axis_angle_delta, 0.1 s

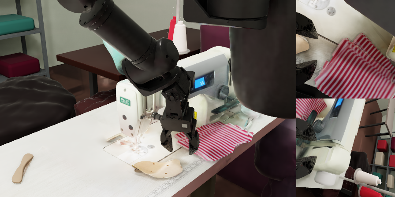R 278 -441 246, 76 32 -57, 40 -92 2, 33. L 274 -18 26, 14 -31 -94, -91 -42 1, 50. Camera -257 693 570, 63 -67 -39, -73 -68 0

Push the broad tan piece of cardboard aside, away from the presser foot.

right position: 0.0 0.0 0.0; rotation: -0.69 0.58 0.44 0.1; gripper: 3.2
left position: 0.0 0.0 -0.4; rotation: -0.27 -0.94 -0.20 0.1; gripper: 5.0
